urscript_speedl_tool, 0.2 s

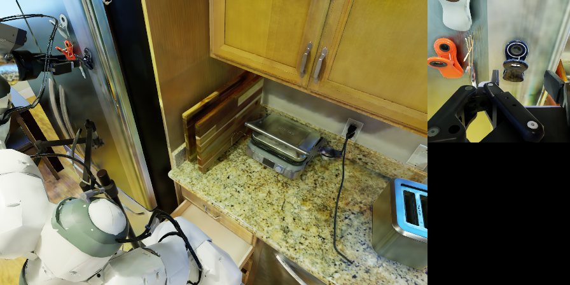R -433 396 750, 47 34 82, 87 0 -50, 53. Camera 1051, -1 70 71, 100 1 0

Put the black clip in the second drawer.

speedl(in_tool([0.000, -0.007, 0.078, 0.00, 0.00, 0.00]), a=5)
rq_move(97)
